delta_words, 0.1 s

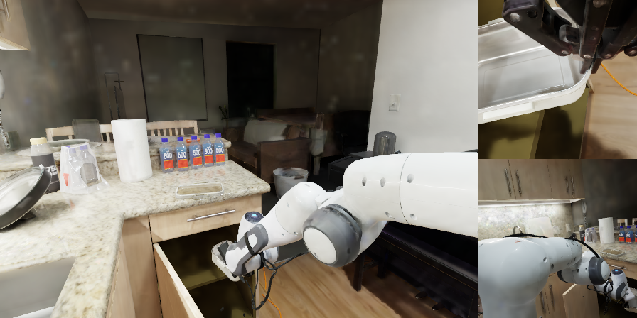R -14 717 842, -16 93 32, 51 35 -78, 5. Camera 356, -1 25 97, 100 3 0

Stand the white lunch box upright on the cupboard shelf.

R right 1 down 1 near 1 tipaway 0 open 40
